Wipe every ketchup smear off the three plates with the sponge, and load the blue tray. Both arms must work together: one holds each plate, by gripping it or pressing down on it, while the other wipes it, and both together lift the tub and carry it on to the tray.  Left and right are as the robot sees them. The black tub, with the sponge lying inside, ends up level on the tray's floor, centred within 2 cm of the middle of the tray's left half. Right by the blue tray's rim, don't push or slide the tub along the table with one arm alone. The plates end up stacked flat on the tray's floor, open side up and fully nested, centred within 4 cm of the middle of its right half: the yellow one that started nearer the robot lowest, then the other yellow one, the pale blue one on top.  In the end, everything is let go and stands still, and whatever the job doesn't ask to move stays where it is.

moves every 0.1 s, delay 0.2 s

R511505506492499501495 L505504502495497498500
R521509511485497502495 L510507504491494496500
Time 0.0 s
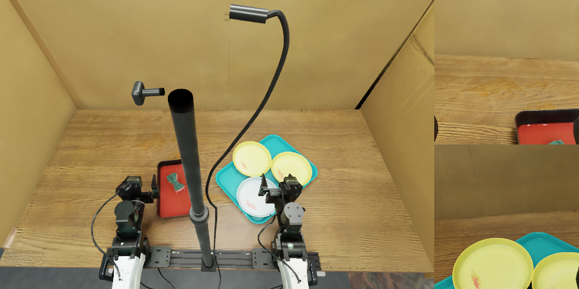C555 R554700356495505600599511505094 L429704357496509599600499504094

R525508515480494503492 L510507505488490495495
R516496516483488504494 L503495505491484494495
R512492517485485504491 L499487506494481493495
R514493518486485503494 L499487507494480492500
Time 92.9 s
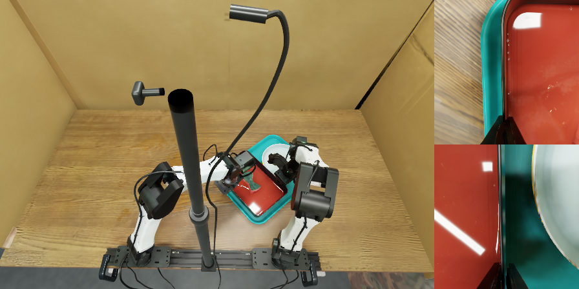C555 R565737365478598502577516562003 L511733360501597522577485562002

L499497502
L500498502
R500498500 L500497502
L500497502
R500498500 L500498502
R500498500 L500498502
R500498500 L500498502
R500498500 L500498502
R500498500 L500498502
R500498500 L500498502
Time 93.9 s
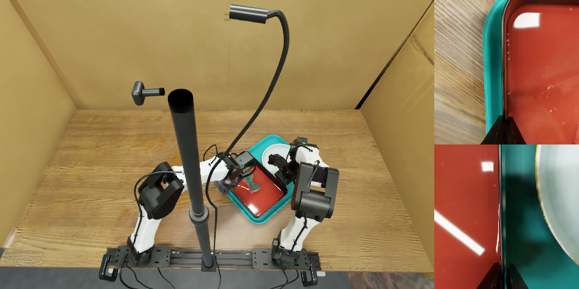C555 R565737364477597502577517562003 L511733360500598522578486561002

R500498500 L500498502
R500498500 L500498502
R500498501 L500498502
R500498501 L500498502
L500498502
L500498502
L500498502
L499498502
L500498501
L499499501
R500505499 L502503497
R501509497 L503507494
R501510496 L503508493
R502513494 L504512492
R502515494 L504515492
R502516494497500499498 L504516492
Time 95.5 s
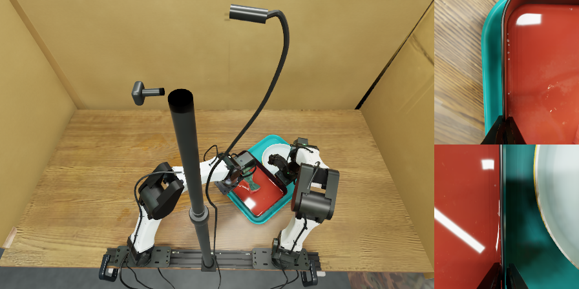C555 R564738365476597505576515563003 L511733360499597524578485561002

R502517494497500499498 L504517492
R502519493496500499498 L504519491497499499498
R502521492495500499498 L503520491497499499498
R502519492495500499498 L504519491496499500498
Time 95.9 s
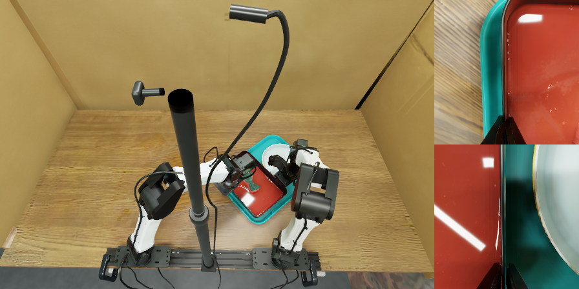C555 R564739365477597507576514563003 L511735360500597526578484561002

R502518491494501499498 L503517490496500500498
R502517491494501499498 L504516490496500500498
R502516491494501499498 L503516490496500500498
R502516491494501499498 L503516490496500500498
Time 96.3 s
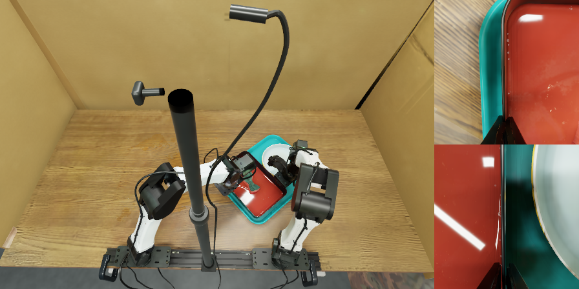C555 R564740365477597508576513563003 L511736360500597526578484561002

R502516492494501499498 L503515491496500500498
R501514492494501499498 L503513491496500499498
R501509493495501499498 L502509493
R501506495496501499498 L501505495
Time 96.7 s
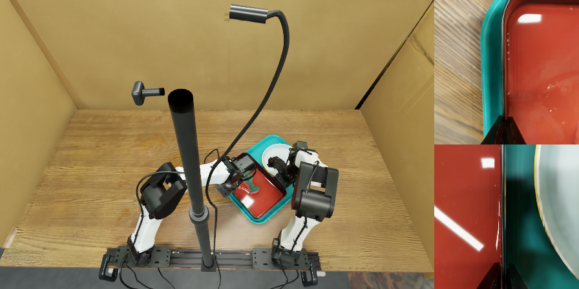C555 R565742365477597506576514564003 L511738359500597524577485562002

R501506496497501499498 L501504496
R500505496497501499498 L500503497
R500505496497501500498 L500502498
R500505496497501500514 L500502498499500501514
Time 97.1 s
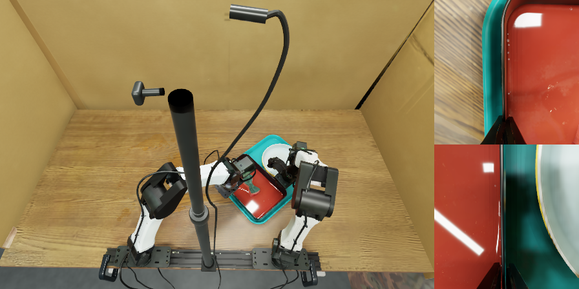C555 R565742364477597505576514564003 L512739359500597524577485563002

R500505497497501500514 L500502498499500501514
R500504497498501500511 L500501499499501501510
hold
R499496502
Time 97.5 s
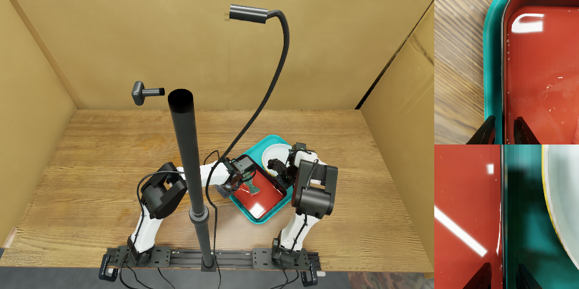C555 R565745363478597502576516563016 L512739359500597523576485563015

R499496503
R499491504501501500511 L503494502500501500512
R499486505501501500511 L506489504500501500512
R500475507502501500505 L509477507501501499522
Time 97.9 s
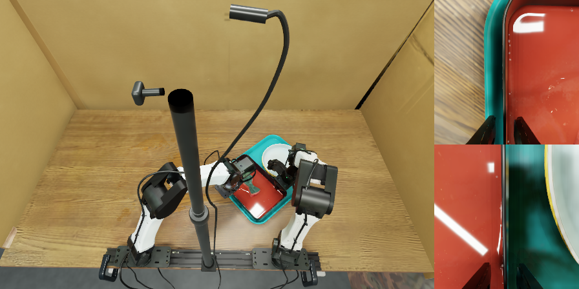C555 R565745362478597501576517563022 L511740359499597523576486563021

R501465514505501500500 L511468508501501498517
R502452517507501499505 L508457505501501498513
R502445517508501499505 L504450503502501497506
R506442512508501499515 L497446497502501496508
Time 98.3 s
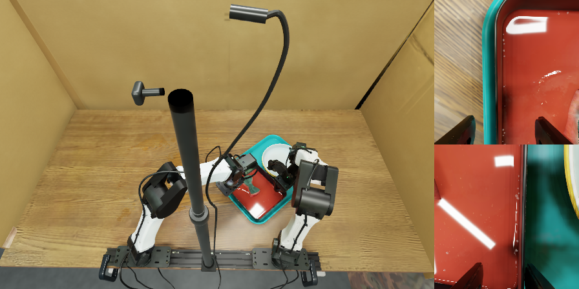C555 R564739360477597496576521562028 L512733359497598521577489563046

R509442507508501499513 L491440492503501495506
R515443502508501499523 L486434488505501493509
R518444499509499499517 L484432487505501492506
R513460503509498499508 L489450491505501493500
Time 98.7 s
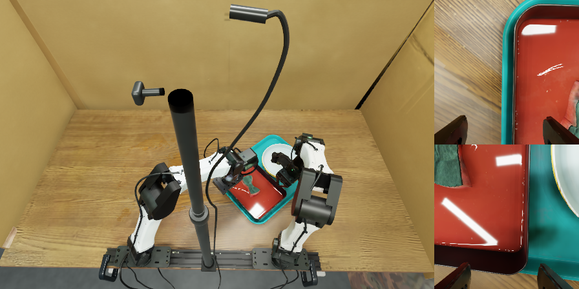C555 R567721357476597496578521559056 L506718355494598520577492563058

R507475508509497499500 L497469497504501493500
R502486509507497499500 L502483500503501495500
R501488507505498500500 L502487500502501496500
R501488507505499500500 L502487500502501496500
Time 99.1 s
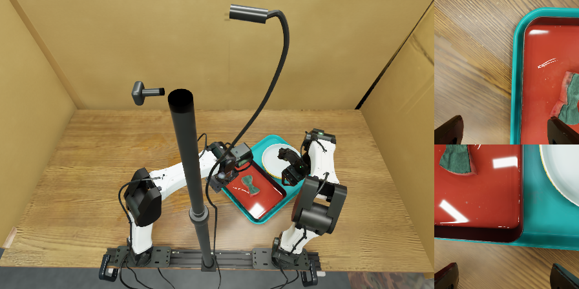C555 R569716357477597499577519561059 L504712354496598521577489563059

R502488508505499500500 L502487500502501496500
R501490507505499500500 L502487500502500496500
R500493504504500500500 L501489501502500497500
R499496502 L501493501
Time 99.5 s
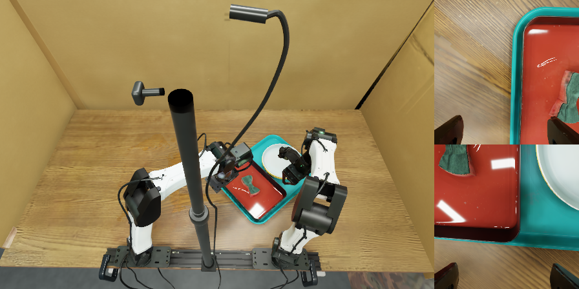C555 R570714358478598501577517562059 L504710353498598522577488563059

R499498502 L501496501
L501498501
hold
hold
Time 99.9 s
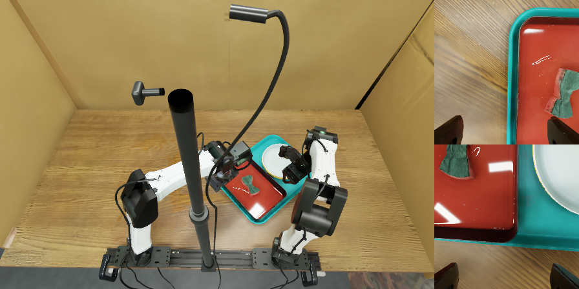C555 R570713358478597503577516562059 L504708354500597523577485563059

hold
hold
hold
hold
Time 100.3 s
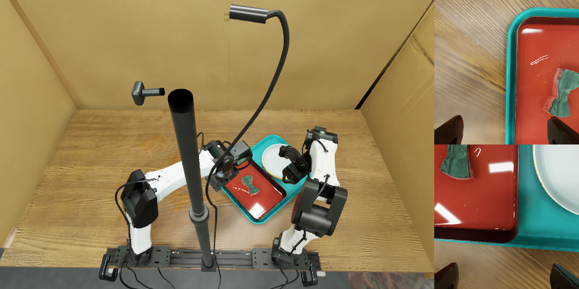C555 R570713358478597503577516562059 L504708354500597523577485563059

hold
hold
hold
hold
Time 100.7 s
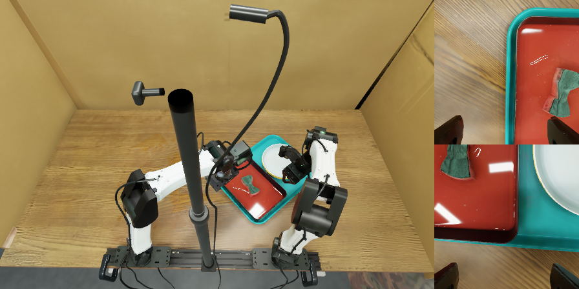C555 R570713358478597503577516562059 L504708354500597523577485563059

hold
hold
hold
hold
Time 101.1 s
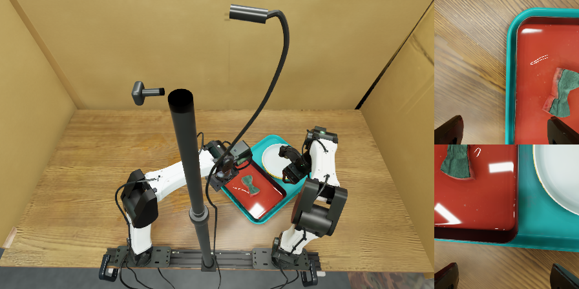C555 R570713358478597503577516562059 L504708354500597523577485563059

done
